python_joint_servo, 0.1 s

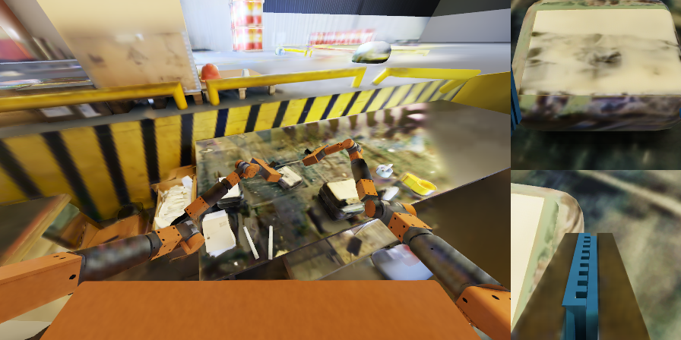R joints 157 -79 -87 -32 37 75 -57, 776 -288 133, 49 47 -73, 69 -72 0, 0. L joints -129 -109 132 -62 -22 49 10, 673 -119 134, 47 -66 -58, -82 -58 0, 64. Torso joints 137. Base. Camera 59 -1 704, 74 1 -67, 0 -100 -2
right.servo_j([2.740, -1.370, -1.523, -0.553, 0.653, 1.300, -1.000])
right.gripper.move(0.000)
left.servo_j([-2.252, -1.903, 2.302, -1.084, -0.387, 0.853, 0.181])
left.gripper.move(0.064)
torso.move(0.137)
base.move(0.000, 0.000, 0.000)

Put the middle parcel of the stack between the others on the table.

right.servo_j([2.751, -1.370, -1.523, -0.572, 0.650, 1.325, -0.983])
left.servo_j([-2.261, -1.902, 2.302, -1.106, -0.385, 0.879, 0.168])
base.move(0.000, 0.000, 0.001)
